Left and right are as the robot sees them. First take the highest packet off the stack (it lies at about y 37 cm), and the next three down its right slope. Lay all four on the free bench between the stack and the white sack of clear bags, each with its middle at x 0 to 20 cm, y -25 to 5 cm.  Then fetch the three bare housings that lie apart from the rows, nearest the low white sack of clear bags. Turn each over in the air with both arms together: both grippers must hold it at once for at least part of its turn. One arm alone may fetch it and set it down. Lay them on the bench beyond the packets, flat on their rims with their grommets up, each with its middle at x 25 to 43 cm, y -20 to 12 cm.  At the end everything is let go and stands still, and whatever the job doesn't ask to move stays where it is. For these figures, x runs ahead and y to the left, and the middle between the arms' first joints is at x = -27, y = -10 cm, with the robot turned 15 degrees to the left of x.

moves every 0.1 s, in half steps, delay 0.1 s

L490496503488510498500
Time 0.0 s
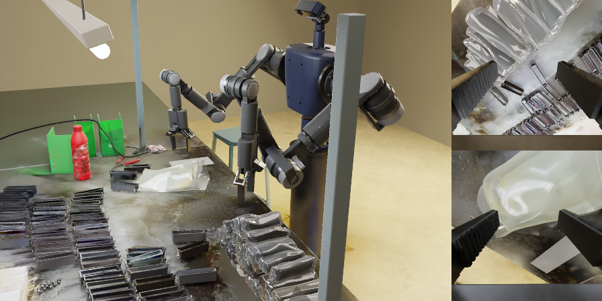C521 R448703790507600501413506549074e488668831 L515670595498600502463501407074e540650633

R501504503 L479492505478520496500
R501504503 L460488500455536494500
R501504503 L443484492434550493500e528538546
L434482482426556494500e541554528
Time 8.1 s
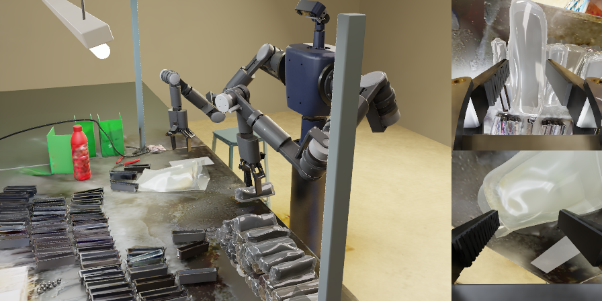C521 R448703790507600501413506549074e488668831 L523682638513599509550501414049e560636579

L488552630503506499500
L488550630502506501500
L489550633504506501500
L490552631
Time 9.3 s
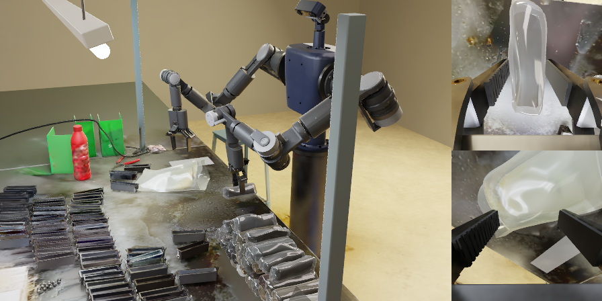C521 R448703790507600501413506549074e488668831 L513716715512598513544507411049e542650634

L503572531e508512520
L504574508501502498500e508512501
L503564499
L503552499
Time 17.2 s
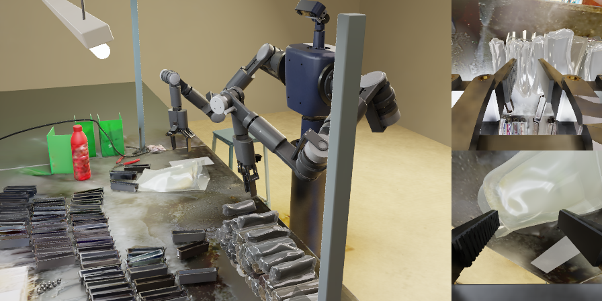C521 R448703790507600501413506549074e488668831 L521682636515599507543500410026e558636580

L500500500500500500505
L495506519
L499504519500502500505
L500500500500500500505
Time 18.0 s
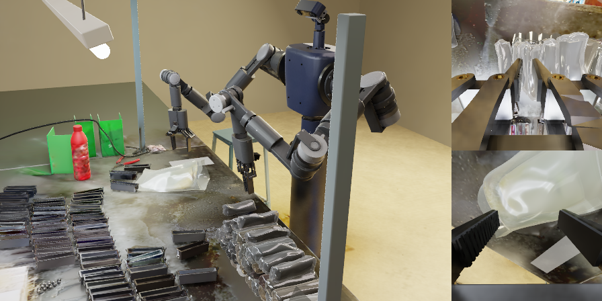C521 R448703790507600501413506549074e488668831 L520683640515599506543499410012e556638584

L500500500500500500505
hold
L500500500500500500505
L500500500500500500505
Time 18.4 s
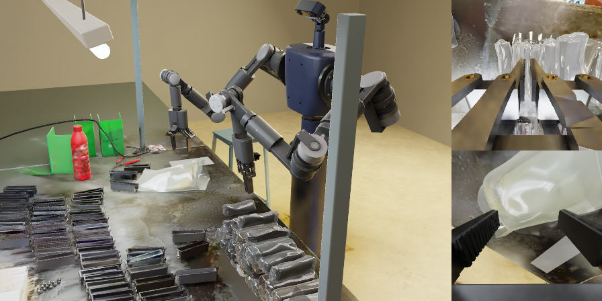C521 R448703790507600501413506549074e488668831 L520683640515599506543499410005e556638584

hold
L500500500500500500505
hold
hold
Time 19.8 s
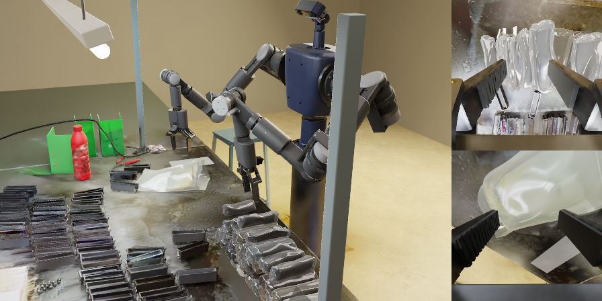C521 R448703790507600501413506549074e488668831 L521680623515599506540500408056e563635575

L505502463
L505508476
L503510486
L502506494
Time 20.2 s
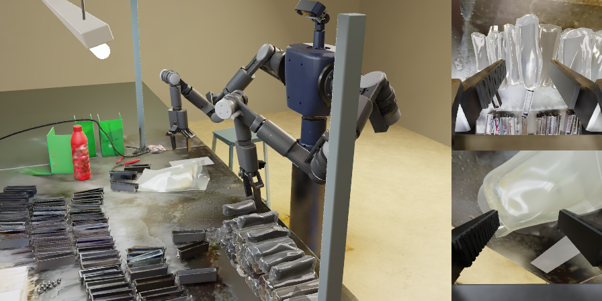C521 R448703790507600501413506549074e488668831 L523681616515599506540499408057e567635571

Le500512504
Le500510504
hold
hold
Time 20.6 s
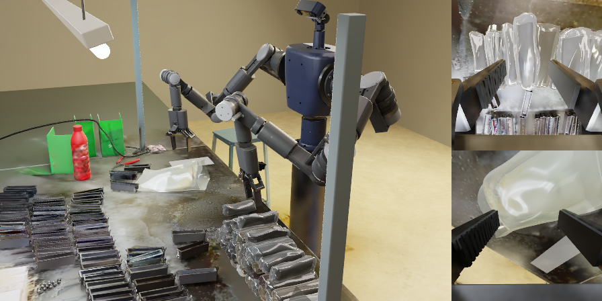C521 R448703790507600501413506549074e488668831 L523682615516599506541499409057e568636571

hold
L501512498506498502505
L503526499509494503505
L506538496511492504505
L508542496511492504500
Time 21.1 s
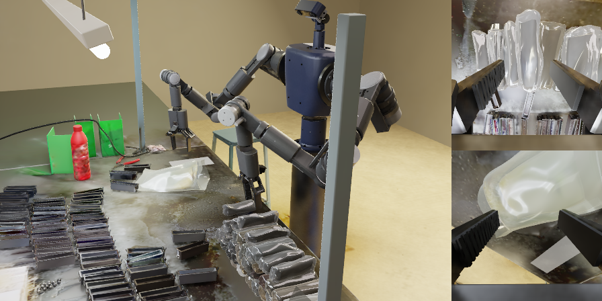C521 R448703790507600501413506549074e488668831 L522685616513599511543505410060e572638570

L510542497508494503500
L509540499504496501500
L506536500
L507532505e516498491
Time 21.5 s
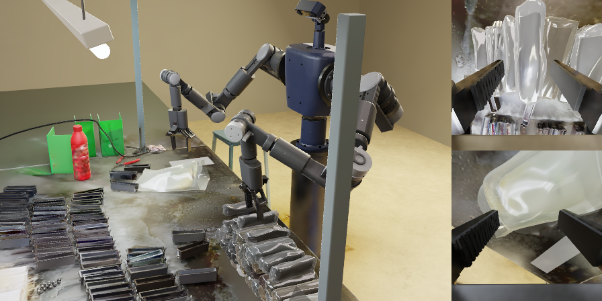C521 R448703790507600501413506549074e488668831 L524693616510598517546510412061e579643567

L505526504e512492490
L505520498
L502510501501500498495
L502504501501500498495
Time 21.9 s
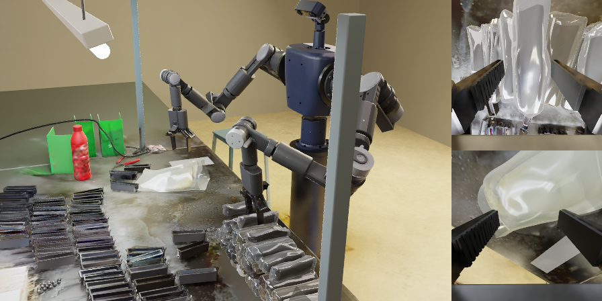C521 R448703790507600501413506549074e488668831 L524698617510598517546511412061e581643566

L500500500500500500490
L500500500500500500490
L500500500500500500490
L501502503500502500490
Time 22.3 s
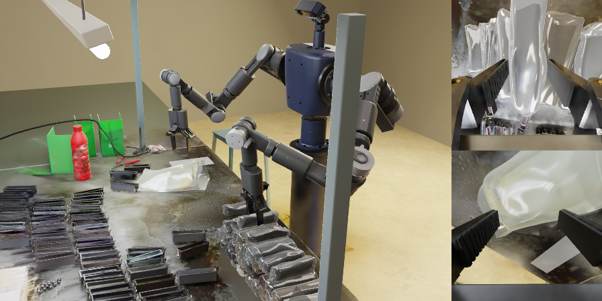C521 R448703790507600501413506549074e488668831 L524698616510598517547510412051e581642566

L502500501500500500490
L502500501500500500495
L499502502500500500495
L500502500500500500495
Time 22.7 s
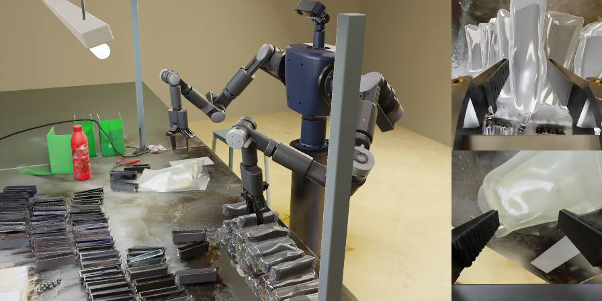C521 R448703790507600501413506549074e488668831 L524698616510598517547510412049e582642566

L500502500500500500505
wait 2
L501490503
L501480503
L497464501
L497450503500500500505
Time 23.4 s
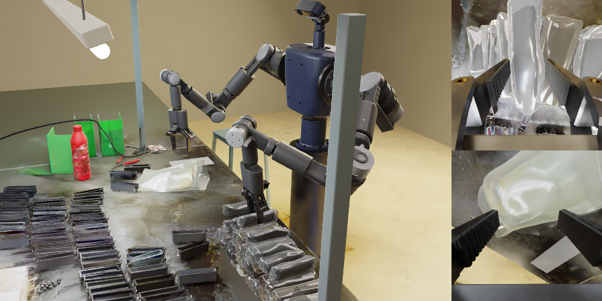C521 R448703790507600501413506549074e488668831 L525696616511598517547510412047e580641566

L492442523e470468500
L490438539e459468508
L488452566
L485472593
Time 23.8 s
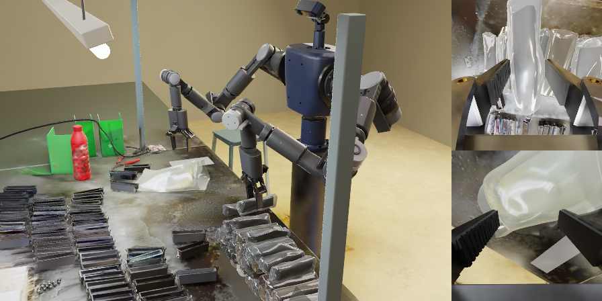C521 R448703790507600501413506549074e488668831 L523684622511598517548510413046e573637568

L484504613501504503500
L484528624501506503500
L489544628502506501500
L490556631
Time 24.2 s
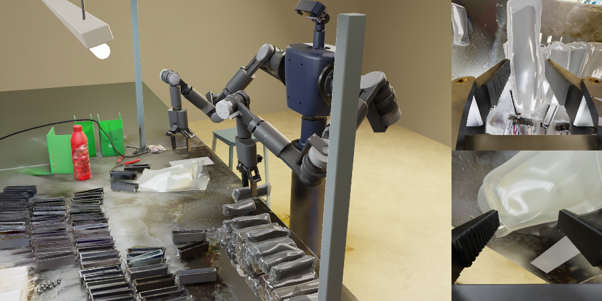C521 R448703790507600501413506549074e488668831 L520686645510598517547510412046e561640580

L491560629
L490560631501506498500e456522584
L493560629501506498500e459514583
L492560625
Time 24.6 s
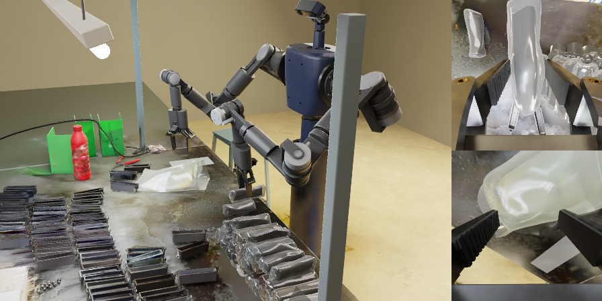C521 R448703790507600501413506549074e488668831 L517699672511598517545511412046e552648598

L492560621
L496560616
L497566588500504500500
L499572566
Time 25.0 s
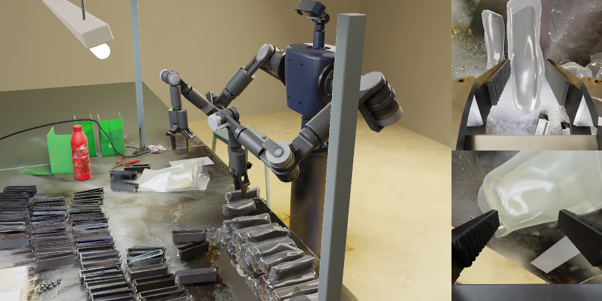C521 R448703790507600501413506549074e488668831 L514712695510598517544511411046e547652615

L503576533e506516519
L504576512e510514502
L501566498
L504554500
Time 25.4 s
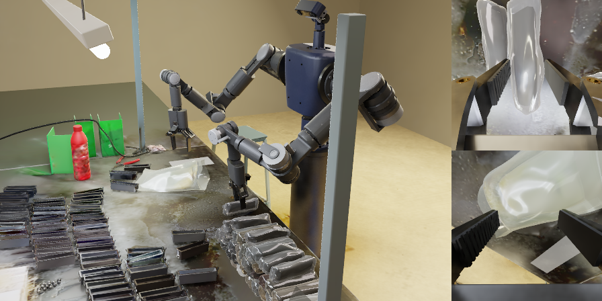C521 R448703790507600501413506549074e488668831 L514728701510598517543511410046e548656620

L504536500
L503522499
L500510500501500498518
L502504501501500498518
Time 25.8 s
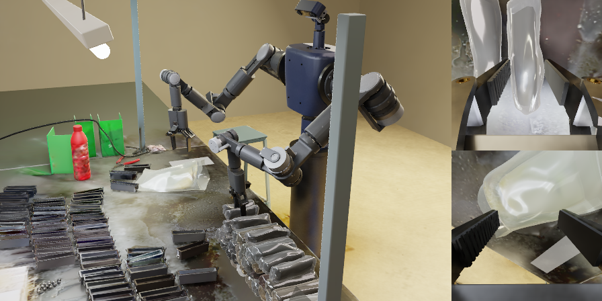C521 R448703790507600501413506549074e488668831 L514735702510598517543511410047e550659621

L502502501500500500514
hold
hold
hold
